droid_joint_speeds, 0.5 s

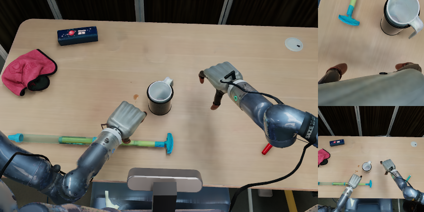R joints 40 -82 35 -107 -13 45 -89, 426 -120 151, -10 31 -95, 95 32 0, 88, tips -7 77 136, -11 150 143, -20 84 86, -32 86 70, -46 89 58. L joints -39 -102 -3 -108 49 75 75, 314 107 86, 1 -15 -99, 89 -44 8, 63, tips 2 85 129, 16 135 142, 21 81 89, 33 83 69, 50 84 62. Camera 0 9 853, 47 3 -88, 7 -100 0

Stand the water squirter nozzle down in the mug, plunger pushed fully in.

[-0.12, 0.08, 0.01, -0.03, -0.08, -0.10, 0.03, 0.07, 0.000, 0.000, 0.000, 0.000, 0.000, 0.000, 0.000, 0.000, 0.000, 0.000, 0.000, 0.000, 0.000, 0.000, 0.000, 0.19, -0.31, -0.34, 0.05, -0.42, 0.14, -0.18, 0.60, -0.002, 0.012, -0.011, 0.000, -0.017, -0.002, 0.000, 0.000, 0.000, 0.000, 0.000, 0.000, 0.000, 0.000, 0.000]
